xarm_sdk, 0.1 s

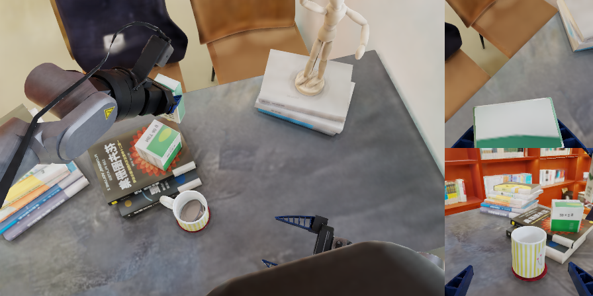R 215 -114 170, 57 82 -11, 82 -57 0, 85. L 570 25 238, 45 -48 -75, -73 -68 0, 56. Camera 141 15 902, 37 -10 -92, -26 -97 0
right.set_servo_cartesian([215.1, -114.2, 169.5, -179.9, -83.9, 55.2])
right.set_gripper_position(717)
left.set_servo_cartesian([569.6, 24.8, 237.5, -179.7, -41.2, -47.1])
left.set_gripper_position(471)

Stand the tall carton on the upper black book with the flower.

right.set_servo_cartesian([215.2, -114.3, 169.5, -180.0, -83.8, 55.3])
right.set_gripper_position(722)
left.set_servo_cartesian([541.2, 76.5, 257.8, -179.9, -41.1, -51.0])
left.set_gripper_position(325)
